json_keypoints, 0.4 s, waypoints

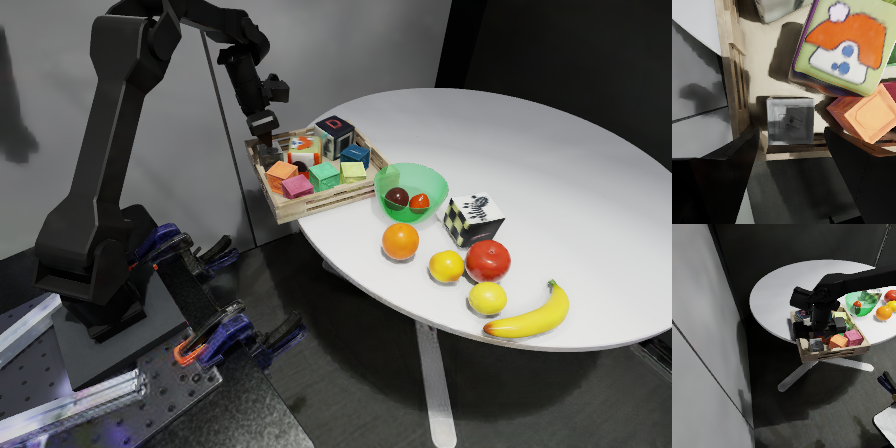R 417 268 92, 16 -6 -98, -34 -94 0, 61. Camera 73 -383 501, 47 53 -70, 75 -66 0
{"arm": {"points": [397.4, 275.2, 210.6, 430.5, 306.2, 92.3, 403.3, 229.9, 92.5]}}

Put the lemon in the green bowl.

{"arm": {"points": [397.3, 275.1, 233.7, 433.0, 313.1, 115.5, 400.9, 222.9, 115.6]}}
